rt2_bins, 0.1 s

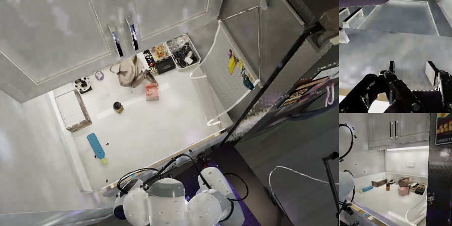R 295 306 -108, 34 -19 -92, 13 98 -15, 52. Camera 92 186 1379, 28 -19 -94, -56 -83 0

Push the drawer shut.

0 132 127 128 128 126 128 103
